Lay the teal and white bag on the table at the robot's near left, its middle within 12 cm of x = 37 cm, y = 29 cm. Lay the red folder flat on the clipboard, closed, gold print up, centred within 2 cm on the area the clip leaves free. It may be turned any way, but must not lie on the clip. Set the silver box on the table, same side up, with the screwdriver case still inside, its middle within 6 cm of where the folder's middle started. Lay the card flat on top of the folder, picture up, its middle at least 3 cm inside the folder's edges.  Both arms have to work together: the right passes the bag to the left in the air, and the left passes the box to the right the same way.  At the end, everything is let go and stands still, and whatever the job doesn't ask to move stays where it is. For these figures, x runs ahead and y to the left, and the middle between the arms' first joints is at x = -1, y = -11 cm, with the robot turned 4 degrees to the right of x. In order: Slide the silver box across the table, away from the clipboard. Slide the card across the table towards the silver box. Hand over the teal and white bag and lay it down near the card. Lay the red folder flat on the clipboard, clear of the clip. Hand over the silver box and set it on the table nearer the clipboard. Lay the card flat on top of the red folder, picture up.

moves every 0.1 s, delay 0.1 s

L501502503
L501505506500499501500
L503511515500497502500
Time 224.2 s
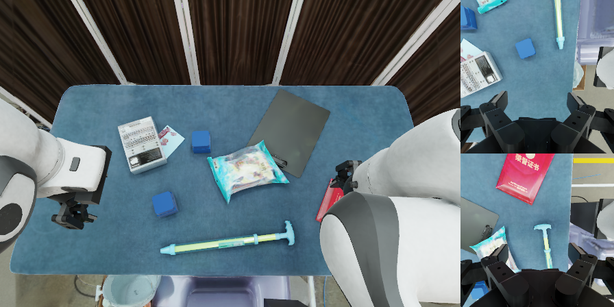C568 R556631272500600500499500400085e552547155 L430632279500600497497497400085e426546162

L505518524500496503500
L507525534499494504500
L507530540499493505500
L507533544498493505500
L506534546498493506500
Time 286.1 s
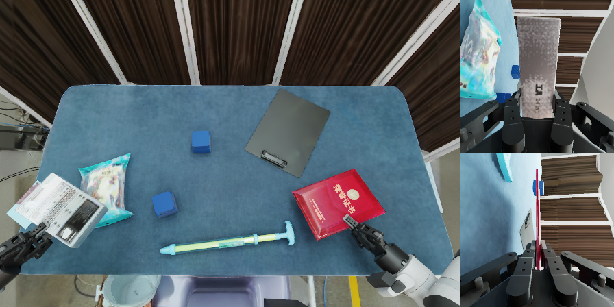C568 R586685276433516573490401512006e598560223 L387667267569502573501400502039e384554215

R491498551497488498494 L545492524502513499490
R491499551497488497494 L544491525502512498490
R492499552497489497494 L544491526502512498490
R491499552497489498494 L544492527502511498490
R491499552497489498494 L543492529503511498490
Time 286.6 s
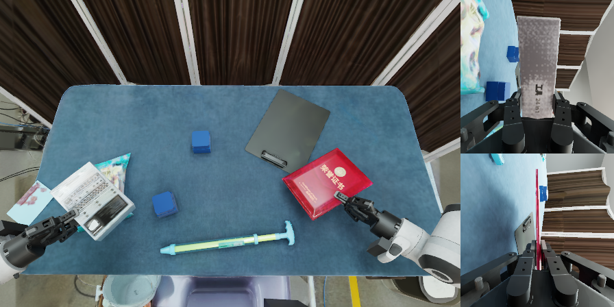C568 R582684294424522561484402515006e592559229 L404667275581503558501400503039e388553221

R491500552497488498494 L543492530503510498490
R491503552496488498494 L543492530502510497490
R491505552496487499494 L542492531502511497490
R490508551496486499494 L542492531502511497490
R490509550496486499494 L541492532502511497490
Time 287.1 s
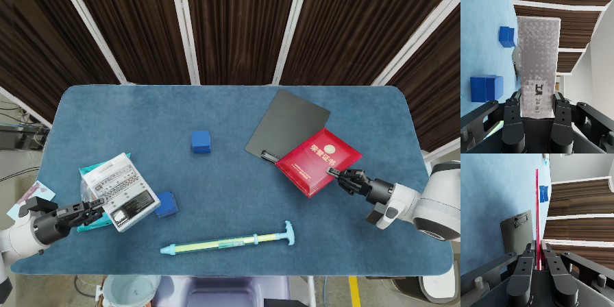C568 R577681312418528551479404518006e588561235 L420667282590503543502400502039e393553227

R491510550496486498494 L540492533502511497490
R491510551496486498494 L540493534502511497490
R491510551496486498494 L541493535502511497490
R491509552496486499494 L542494535502511496490
R491510552496486499494 L543495535502511495490
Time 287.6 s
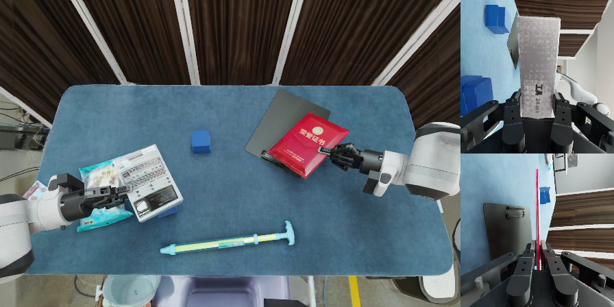C568 R573680327413532538473406519006e586566242 L434666290596504528504400502039e398553232

R491510553496485499494 L543497535501511495490
R491509552496485499494 L543498536501511494490
R491508552496485500494 L543498536501511494490
R492508550496486500494 L542498536501511494490
R495508538497488501494 L531498530501507494490
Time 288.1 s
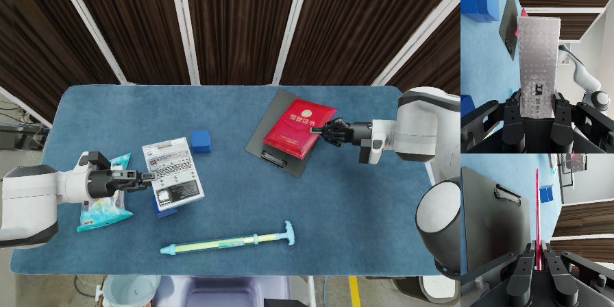C568 R568680347410538522466408521006e584576252 L451665299599506510506400501039e403555239

R497509531497490501494 L528498528501506493490
R498508525498491502494 L524498525500505493490
R499507522498491502494 L522498524500504493490
R499506519498492502494 L521497523500504493490
R499506516499493502494 L520497521500504494490
